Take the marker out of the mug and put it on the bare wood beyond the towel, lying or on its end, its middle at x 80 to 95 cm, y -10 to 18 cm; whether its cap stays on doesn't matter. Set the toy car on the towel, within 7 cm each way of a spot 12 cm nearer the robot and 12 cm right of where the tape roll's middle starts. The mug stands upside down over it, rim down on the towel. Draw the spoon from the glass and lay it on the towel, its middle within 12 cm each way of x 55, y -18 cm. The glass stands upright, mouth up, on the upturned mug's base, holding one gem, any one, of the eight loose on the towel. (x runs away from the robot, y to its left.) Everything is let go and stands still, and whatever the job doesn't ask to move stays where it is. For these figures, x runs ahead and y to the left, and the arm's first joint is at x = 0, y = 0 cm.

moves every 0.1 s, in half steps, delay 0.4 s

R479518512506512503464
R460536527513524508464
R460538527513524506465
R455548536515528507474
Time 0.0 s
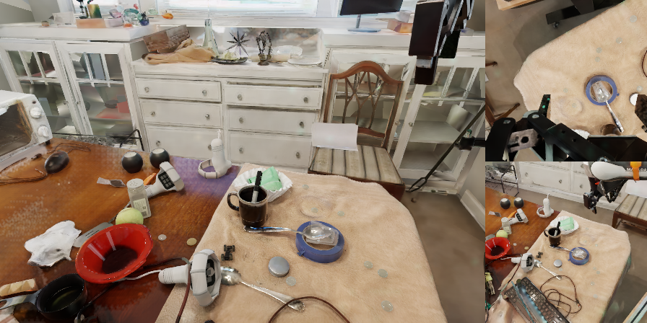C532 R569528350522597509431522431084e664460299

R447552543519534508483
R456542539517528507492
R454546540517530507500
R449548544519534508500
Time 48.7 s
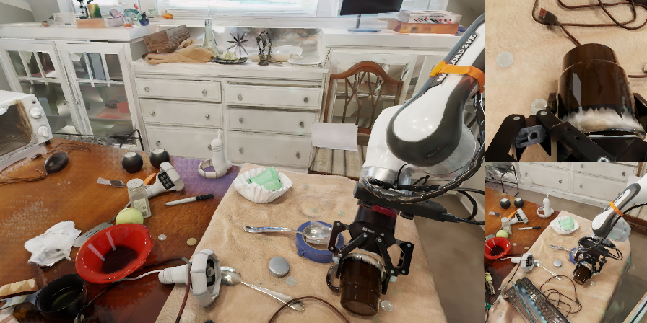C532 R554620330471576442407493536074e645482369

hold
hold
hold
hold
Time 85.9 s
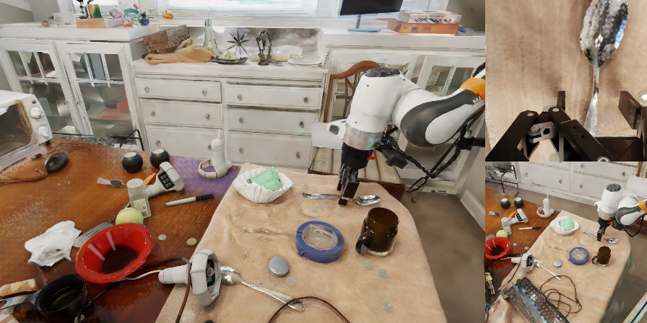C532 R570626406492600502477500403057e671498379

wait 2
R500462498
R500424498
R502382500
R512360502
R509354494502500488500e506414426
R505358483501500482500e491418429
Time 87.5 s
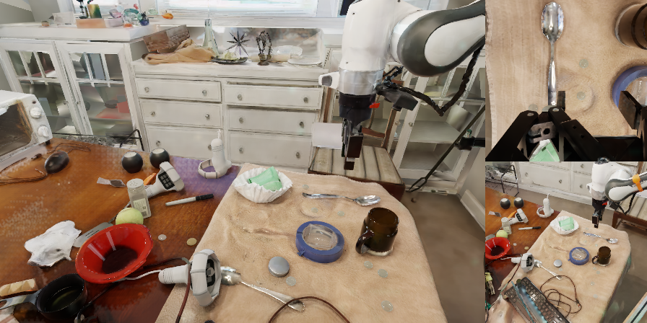C532 R562590392510599495478497402057e664481366

R447506466492508466500e377536518
R444516461492508466500
R445526457492508466500
R443546455492508468500
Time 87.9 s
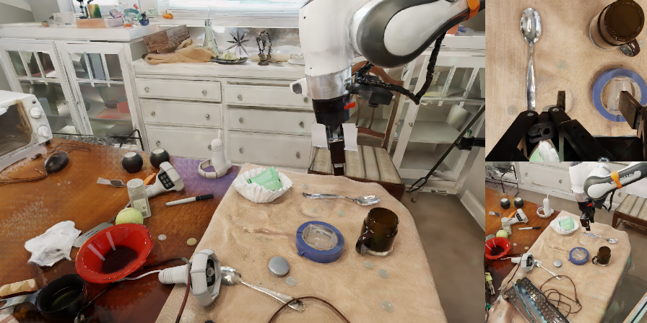C532 R554589383528596493478500403057e645480367

R447564456489510472500
R456574461488510475500
R466568473490510480500
R477566483493508484500
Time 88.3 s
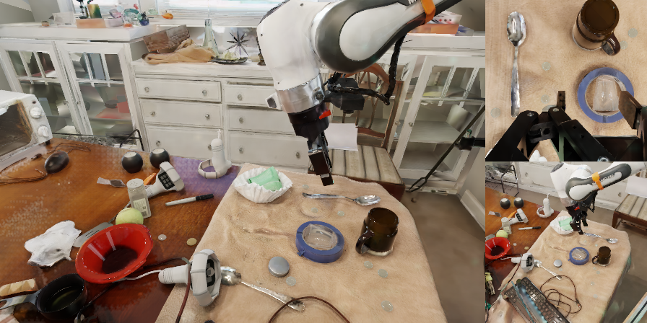C532 R546590376541591492477502403057e629485368

R483560491494508487500
R489554496498506489500
R492550501500504490500
R493546503502502490500
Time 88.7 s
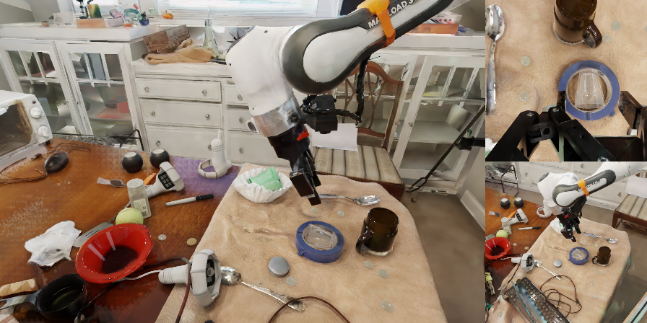C532 R540598370547587488476500403057e619492370

R493544503502502490500
R495542503502502490500
R495544503503502492500e469534504
R495544505503502492500
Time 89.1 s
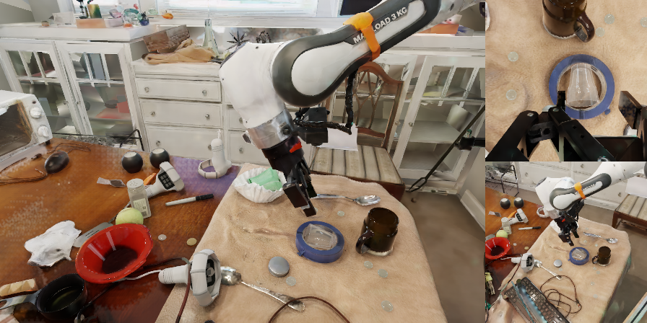C532 R539602368548586485474498403057e616496371

R495540505503502492500
R495536505503502492500
R495532507503502494500
R495530507503502494500
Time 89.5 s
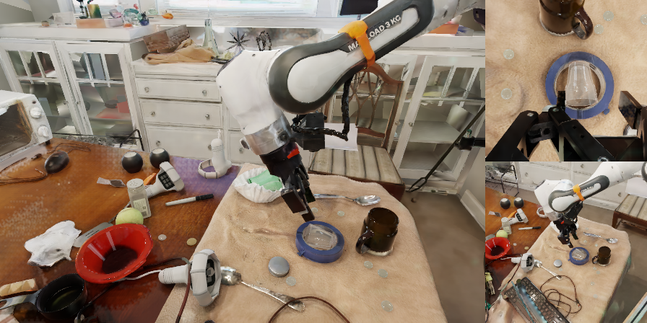C532 R538605367549586485474498403057e614498371

R497530508503504494500
R497530508503502494500
R497526506501502494500
R498518502
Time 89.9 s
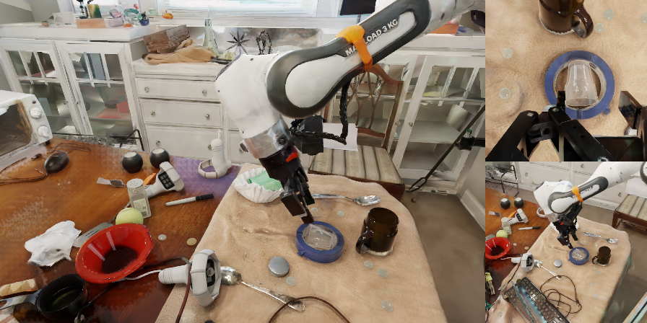C532 R538606367549586485475498403057e613499371

R500508500
hold
R504492503
R504490503
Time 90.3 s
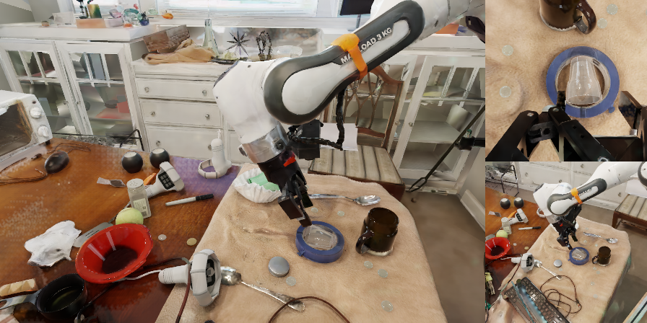C532 R537610367550585486474499404057e611501372

R504492501
R504494499
R504494499
R502494498
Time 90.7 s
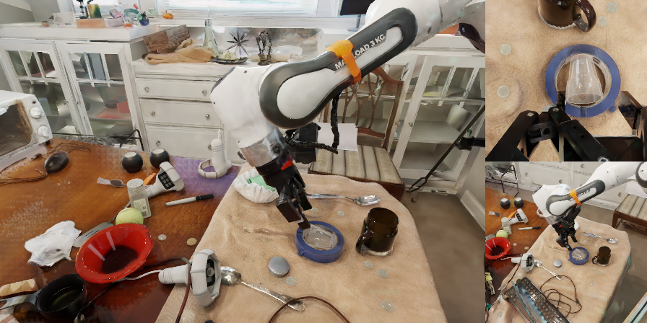C532 R537610368551584485473500404057e610503372

R502496498
R504496499
R504496501
R504498501
R504498499
R504500499
R504500499
R504500499
hold
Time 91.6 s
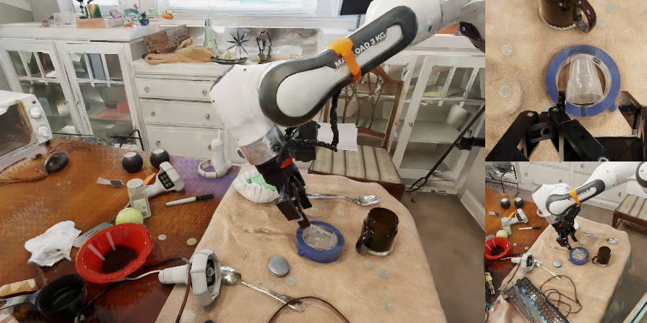C532 R537609368551585486473500404057e610502372

hold
hold
hold
hold
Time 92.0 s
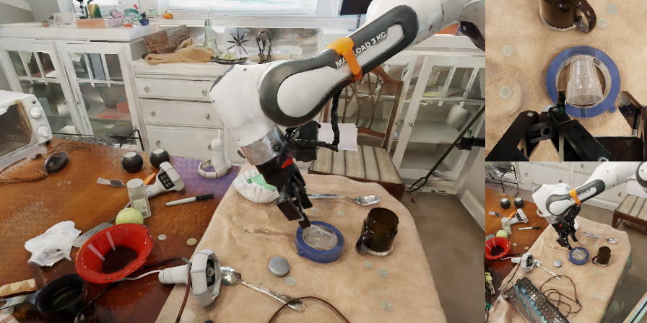C532 R537609368552584486474500404057e611502372

hold
hold
hold
hold
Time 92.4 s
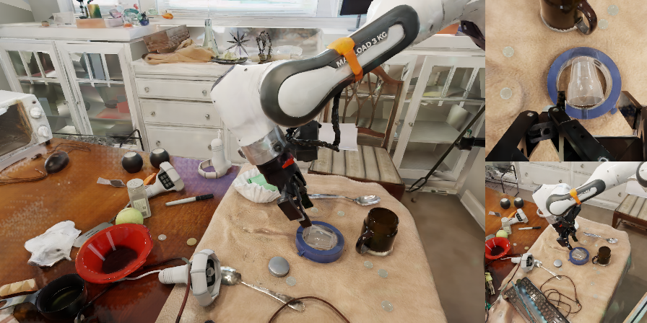C532 R538609368552584486473500404057e611502372

R509524494498498491495
R520544491497496485495
R526558491496496479500
R518554491495498483500
R514550492496498487500
R509542498498500491500
R508536501499500492500
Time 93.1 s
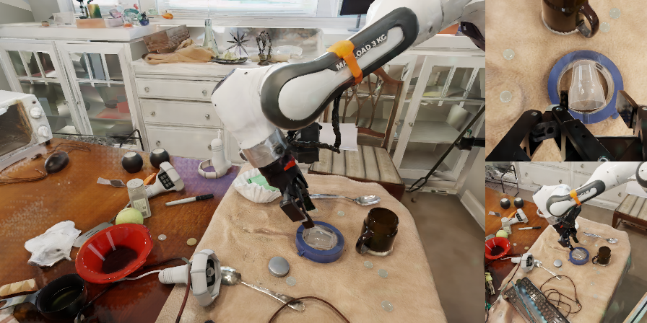C532 R541612367555582486475500403051e610503372

R508534503501500494500
R508534503
R508532501501498494500
R508534501
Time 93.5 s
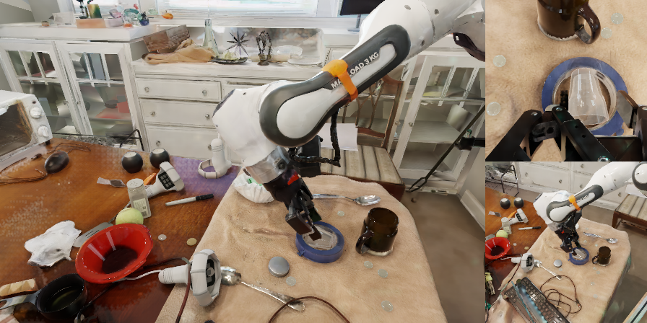C532 R544617366559579484475499403051e608506373

R508534501
R506534501
R502528500
R498526502
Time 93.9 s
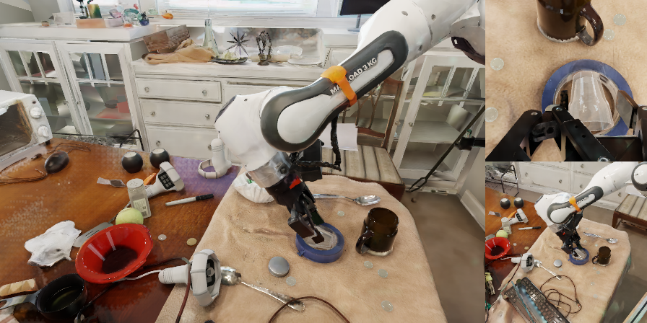C532 R546619365560578484475499403051e608507373

R495522503
R495522503
R493522505
R495522505
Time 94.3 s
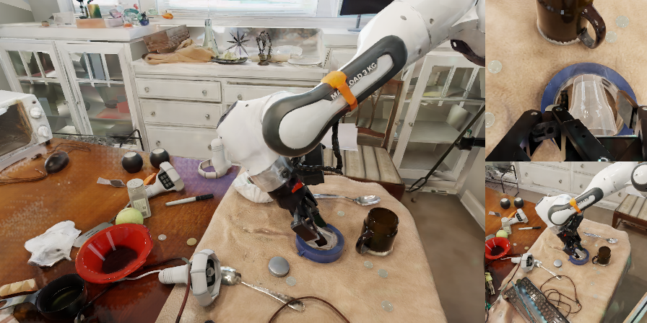C532 R547621365561577484475499403051e608508374

R493520503
R494514501
R492508499
R492502501
R491498502
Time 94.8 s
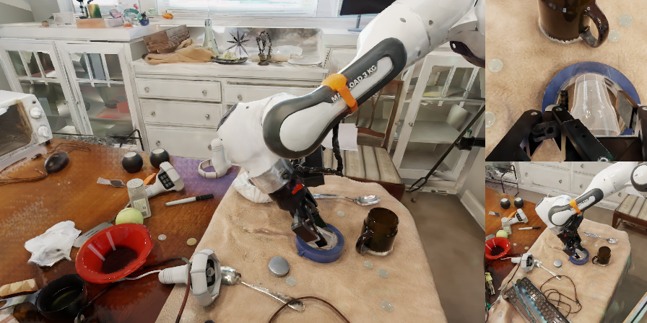C532 R547622366561578485476499403051e608508374

R493498503
R496498501
hold
hold
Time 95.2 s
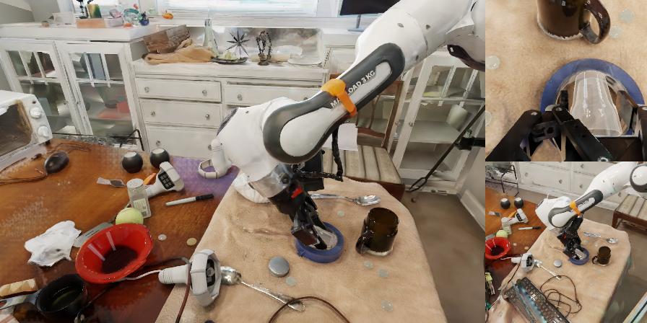C532 R547624365561578485476500403051e608509374

hold
hold
hold
R502498498500500500460
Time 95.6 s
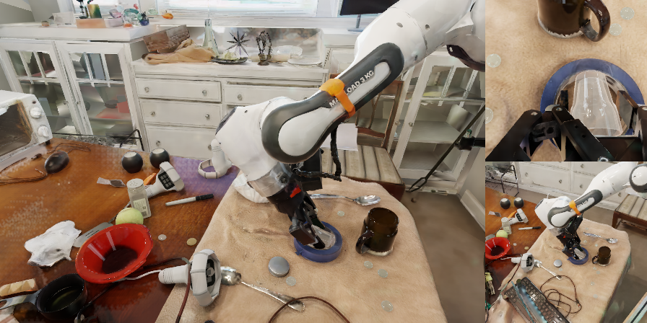C532 R546624366561578485476500403051e607510374

R502498498500500500460
R502498498500500500460
R502498498500500500460
R502498498498500500460
R500500500500500500460
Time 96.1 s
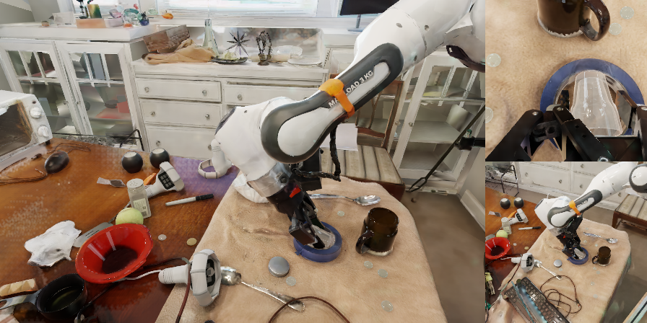C532 R546624366561578485476500403047e607510374

hold
hold
hold
hold
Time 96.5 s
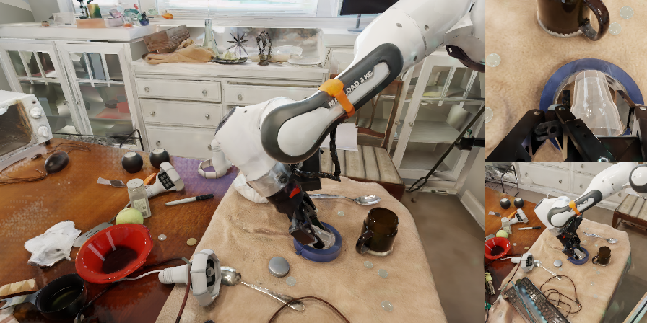C532 R546624366561578485476501403047e607509374

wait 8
R500482500
R500464500
R500428500502506502490
R504394499503510505490
R510386500508524514490
R516390501511536518490
R531408500516542521490
R537426497518546522490e601376462
R542442492523548520490e595378448
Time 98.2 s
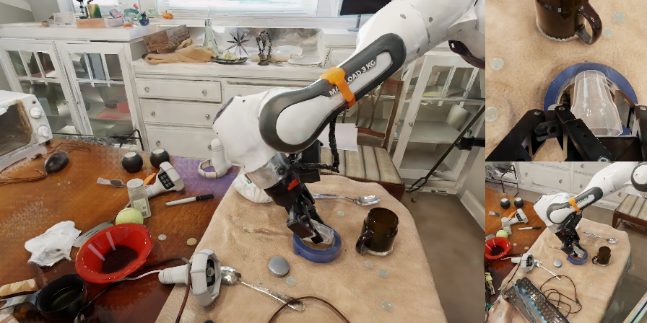C532 R543615365558580483471501404047e611505374

R547450490525548517490
R549456489530548514490
R550460491532548512490
R552466491535548509490
